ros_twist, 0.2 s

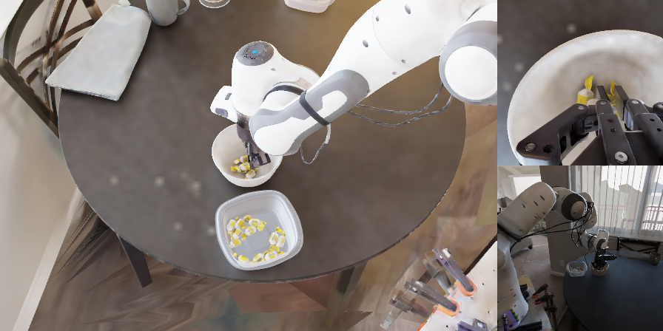R 637 109 38, -3 2 -100, -93 37 4, 13. Camera 163 580 1082, 38 -37 -85, -69 -72 0

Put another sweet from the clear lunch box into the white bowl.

twist: {linear: {x: 0.000, y: 0.002, z: -0.001}, angular: {x: -0.01, y: 0.01, z: 0.01}}
gripper: {position: 0.000}
